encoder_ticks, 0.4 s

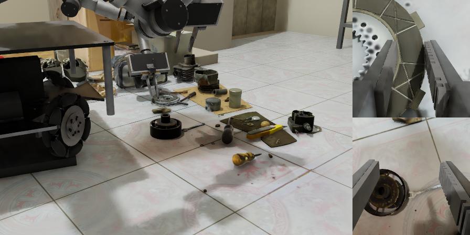R joints 144 -88 -110 -70 47 104 -53, 431 -76 272, 4 50 -87, 100 -9 -1, 40. L joints -119 -83 122 -47 -59 66 91, 450 213 34, -5 -58 -82, -100 9 0, 19. Camera -79 -1089 484, 40 84 -36, 90 -43 0
3685,1045,798,1253,2588,3237,1448,40,700,1101,3441,1513,1372,2798,3083,19

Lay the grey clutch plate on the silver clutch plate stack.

3685,1045,798,1253,2588,3237,1448,40,700,1101,3441,1513,1372,2798,3083,34
